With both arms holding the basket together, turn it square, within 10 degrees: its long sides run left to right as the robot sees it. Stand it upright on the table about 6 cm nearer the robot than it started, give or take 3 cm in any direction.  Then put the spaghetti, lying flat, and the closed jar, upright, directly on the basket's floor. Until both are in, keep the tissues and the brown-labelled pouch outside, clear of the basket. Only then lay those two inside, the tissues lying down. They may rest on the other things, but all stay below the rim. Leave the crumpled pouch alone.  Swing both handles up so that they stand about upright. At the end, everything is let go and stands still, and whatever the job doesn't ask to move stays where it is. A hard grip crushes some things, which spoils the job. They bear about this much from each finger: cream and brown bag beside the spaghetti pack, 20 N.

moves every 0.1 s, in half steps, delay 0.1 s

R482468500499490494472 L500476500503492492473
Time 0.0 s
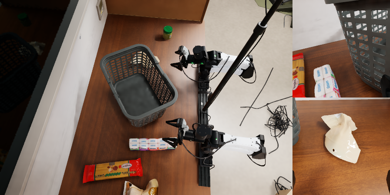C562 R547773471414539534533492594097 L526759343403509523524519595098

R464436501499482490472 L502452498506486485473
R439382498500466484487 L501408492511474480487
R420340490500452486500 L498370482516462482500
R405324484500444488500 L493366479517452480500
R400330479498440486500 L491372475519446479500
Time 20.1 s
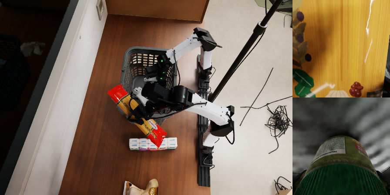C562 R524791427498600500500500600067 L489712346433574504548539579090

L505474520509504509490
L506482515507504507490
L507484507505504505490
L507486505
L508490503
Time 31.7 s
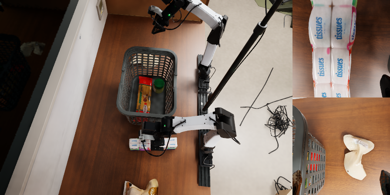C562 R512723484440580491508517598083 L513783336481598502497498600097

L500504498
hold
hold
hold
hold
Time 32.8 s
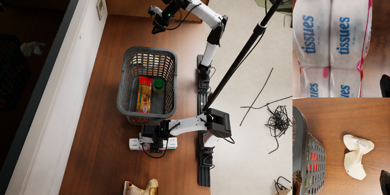C562 R512723484440580491508517598083 L513796335481598500497500600097

L500502500500504500460
L498498498500504502460
L498500498500504502477
L500498498502504500491
L500498498502504500493
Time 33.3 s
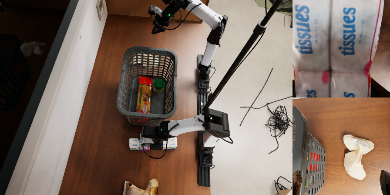C562 R512723484440580491508517598083 L513798335482598499497500600059

L500498500502504500494
L506470499500504500495
L512442496500502502495
L506396481501502506505
L486358470500500516500
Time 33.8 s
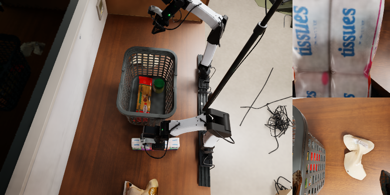C562 R512723484440580491508517598083 L519796335488599499500501600059

L460326455500500528500
L459316449498502533500
L467316446498506531500
L473318447498508529500
L471314467494518533500
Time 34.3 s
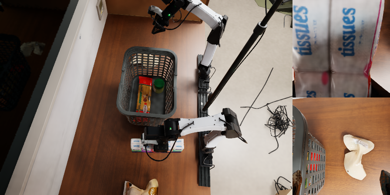C562 R512723484440580491508517598083 L517767324483598497501503600059

L472310488491526538500
L476318529487542540500
L478326559483552543500
L481350597480564543500
L483366615478568543500
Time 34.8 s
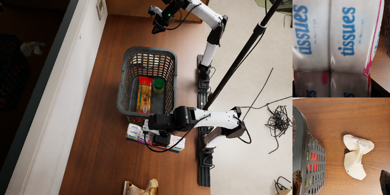C562 R512723484440580491508517598083 L512734327462593497524512596059

L488386625475568540500
L489396627473566540500
L485412631471566538500
L482424634471564536500
L480438638471564536500
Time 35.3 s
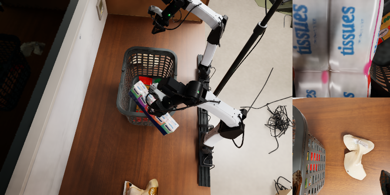C562 R512723484440580491508517598083 L510716357444582510564535568059

L481448642470566534500
L485472641467564527500
L485490643467562523500
L486518635468556514500
L487534627469550510500
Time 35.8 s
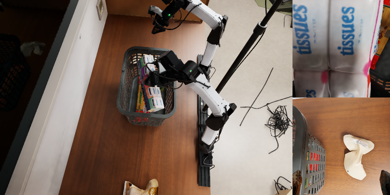C562 R512723484440580491508517598083 L507716390443579522582553522059

L489532598475538507500
L492524576481528507500
L495498539491514507500
L498476514499504510500
L498464500505498509500
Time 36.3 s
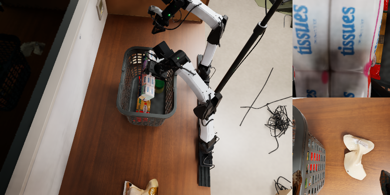C562 R512723484440580491508517598083 L505729408451585521585552491059

L498462498507496509500
L500464500507496509500
L500470500507496509500
L500476500505496507500
L502480500505498505500
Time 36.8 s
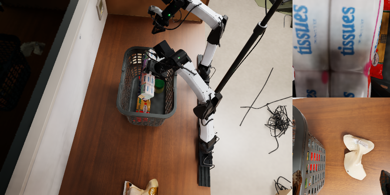C562 R512723484440580491508517598083 L505727408449583521584554490059

L500480498506498503500
L502486498
L502488498
L502492498
L502492498
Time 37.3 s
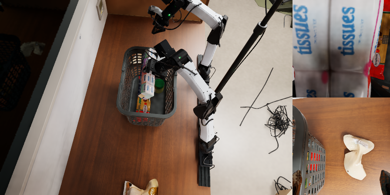C562 R512723484440580491508517598083 L505725408447582522583555492059

L502492498
L502492498
L502492498
L502496500
hold
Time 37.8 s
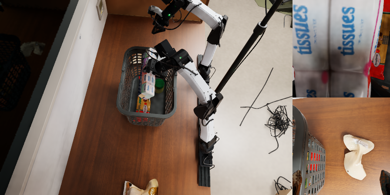C562 R512723484440580491508517598083 L505724408447582522583556492059

hold
hold
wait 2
L498534502499500490500
L496564503498500482500
L496608501494500469500
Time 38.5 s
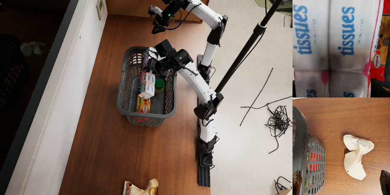C562 R512723484440580491508517598083 L505725409447582524583556493059

L493638495490500459500
L494650497492500455500
L494658503494500452500
L497670506491502449500
L497682506489502445500
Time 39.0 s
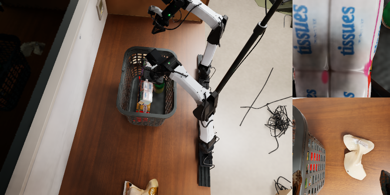C562 R512723484440580491508517598083 L504744408465591523592538493059

L499682504489504445500
L500676502491504447500
L506650501494504456500
L510628499496506466500
L516602498495506476500
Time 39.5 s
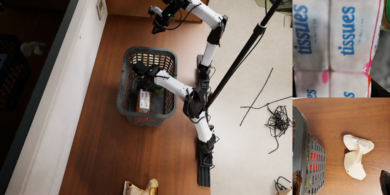C562 R512723484440580491508517598083 L501770409489597520599513494059

L516590496493506481500
L515576492492504483500
L515568490492504483500
L515560488492504485500
L515556490492504485500
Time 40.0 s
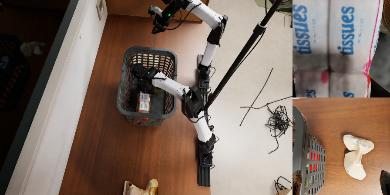C562 R512723484440580491508517598083 L501776410491597521599510493059

L515556488492504485500
L515554488492504485500
L513548488492504487500
L507530491495504493500
L503510496
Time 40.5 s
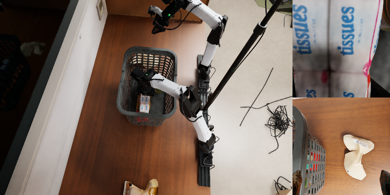C562 R512723484440580491508517598083 L503783409497598518600504492059

hold
hold
hold
L502496500500498500528
L500496500500498500528
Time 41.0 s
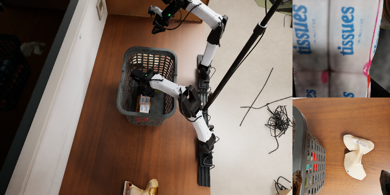C562 R512723484440580491508517598083 L503783409498598518599504491065

L500496500500498500515
hold
L496454497503498504500
L491412495507498507500
L487378465514490514500
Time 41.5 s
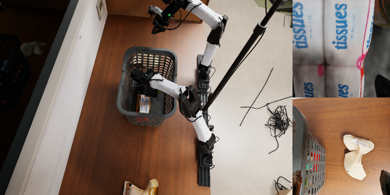C562 R512723484440580491508517598083 L504782407500599516600501491086

L489362435521484519500
L497348402523478523500
L503350389526476525500
L505360388527476525500
L506368390527476525500
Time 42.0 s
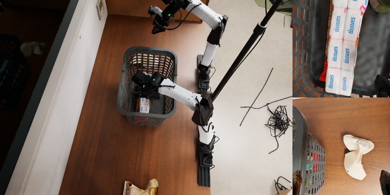C562 R512723484440580491508517598083 L502756390485595528599514506086

L504366393527478525500
L506364394526478525500
L506370390527478525500
L501370389530478526500
L505386374531474524500
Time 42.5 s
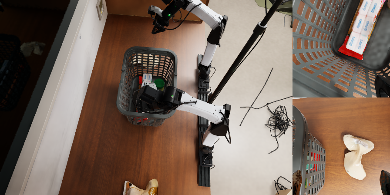C562 R512723484440580491508517598083 L501731364464586537592525531086

L505402368531474522500
L506444364532472512512
L506476364531472508512
L505518370532472500506
L508552376531474492500
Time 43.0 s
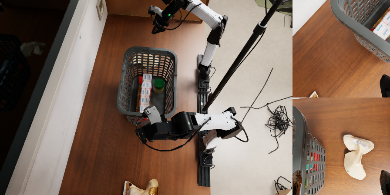C562 R512723484440580491508517598083 L501720330447575539576521561097

L504578382531476488500
L496592381528478484500
L492606378528476482500
L490606376526476482500
L494606376526474482500
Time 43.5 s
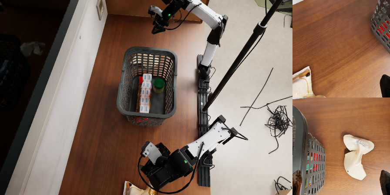C562 R512723484440580491508517598083 L503737302447574541559499581097

L493604374526472482500
L493604370524472483500
L490598366522470483500
L488592362520468483500
L490592362522466483500
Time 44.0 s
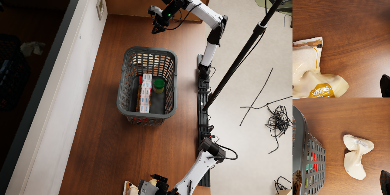C562 R512723484440580491508517598083 L503761274449575543538475589097

L490600378525468478500
L488606397529470474500
L479596448527478474500
L473582492523486475500
L481546509514492482500
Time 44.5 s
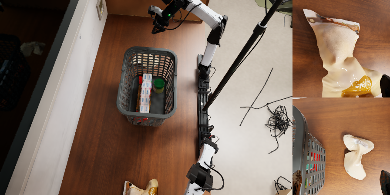C562 R512723484440580491508517598083 L502782253452574547516454588097

L483520508505496489500
L486508504
L490506501
L490506499
L490506499
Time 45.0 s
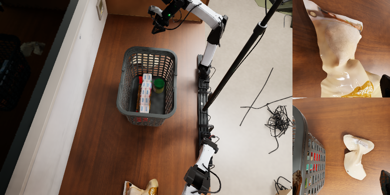C562 R512723484440580491508517598083 L501785254454574549510449586097

L492508501
L497510504
L500508502
L500504500
hold
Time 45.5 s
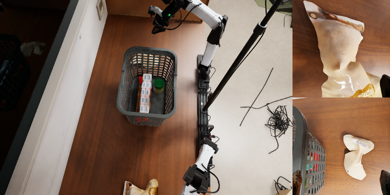C562 R512723484440580491508517598083 L499786254455575549510450586097

hold
hold
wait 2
L496518517507502495500
L494538533513500488500
L490550544516500484500
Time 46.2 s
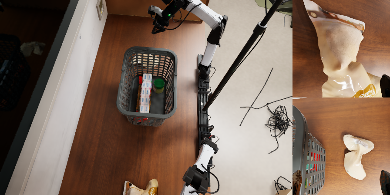C562 R512723484440580491508517598083 L499787255456575550510449585097

L489556550519500479500
L490558546519498479500
L492556543517498480500
L496540531512498484500
L499528522509498489500
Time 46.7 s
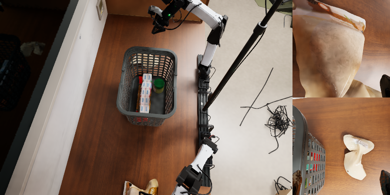C562 R512723484440580491508517598083 L496796263465574558505440580097

L502520516505498493500
L504518512503498496500
L506518513505498495470
L504516516503500496470
L500512512502500500486
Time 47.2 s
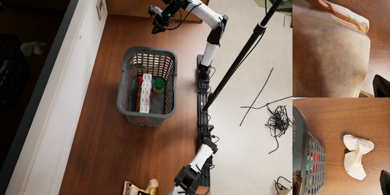C562 R512723484440580491508517598083 L495799265466574559502438579075

L495508509500500500500
L497502508
L501500508
L503500506
L503500506
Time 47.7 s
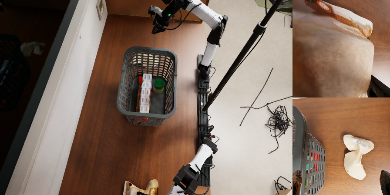C562 R512723484440580491508517598083 L493800266466574558502439579068

L503500506
L505500505
L505500505
L503498504
L502496502
L502496502
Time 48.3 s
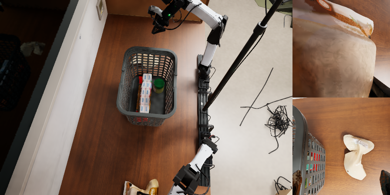C562 R512723484440580491508517598083 L494801266466574559502438579068

L502496502
L500498502498500502491
L498500502498500502491
L498498502498500500495
hold
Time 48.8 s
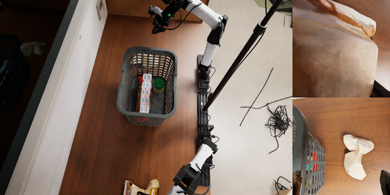C562 R512723484440580491508517598083 L494801267466573559502438578061

L498496500
L496496499
L496496499
L496496499
L498496498
L498496498
L497496496
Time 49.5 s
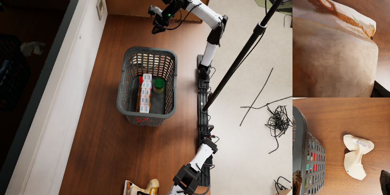C562 R512723484440580491508517598083 L494801267466573559501438578061

L497496496
L497496496
L497496496
L497498496
L497498496
L497496496
L497496496
L499498496
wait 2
L505470505
L510442511
L513404539501500506500
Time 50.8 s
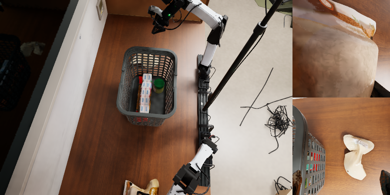C562 R512723484440580491508517598083 L494800267467574558502439579061

L515378569503500508500
L515370601505500509500
L510374622509500509500
L509380630513498508500
L509382628515498508500
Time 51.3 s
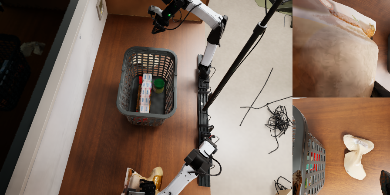C562 R512723484440580491508517598083 L497775282465575556507443582061

L511384626517496508500
L511384628517496508500
L513384629519494506500
L515384629521494503500
L517386629522494501500
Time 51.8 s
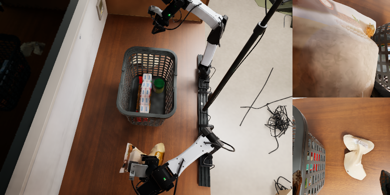C562 R512723484440580491508517598083 L497749305458572555515446583061

L517388625522496501500
L513390625520496501500
L511386628518494502500
L515400639516494498500
L515414643516494496500
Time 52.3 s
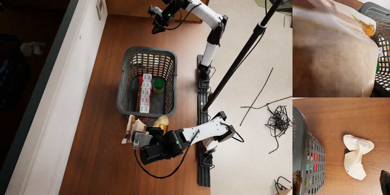C562 R512723484440580491508517598083 L500725332456567559520443580061

L514446647513492488500
L511472646510488481500
L511506646507486475500
L509530642504484471500
L508558636500482468500
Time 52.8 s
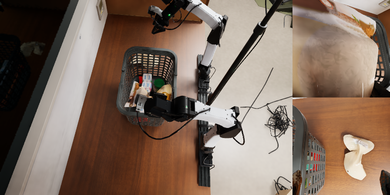C562 R512723484440580491508517598083 L504713368458563565526440575061

L506582632497482464500
L499594627493482465500
L493604626491482463500
L488604605489482465500
L487592584490484471500
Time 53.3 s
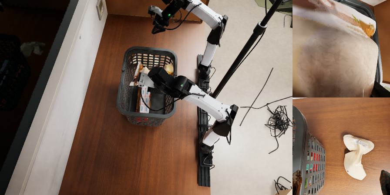C562 R512723484440580491508517598083 L508721399466568566518436575061

L485564542491484481500
L486544516494488487500
L484530502495490493500
L486528502495494495500
L486528502495494495500
